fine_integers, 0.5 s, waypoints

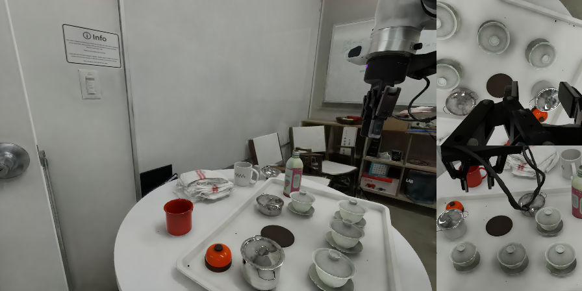R 459 16 343, 2 18 -98, -35 92 16, 45. Camera 425 611 435, 61 -75 -26, -77 -64 2
45873,1568,34319,-5523,30286,2687,4539

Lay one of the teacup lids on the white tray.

57879,-7717,18606,-7370,30335,829,4646
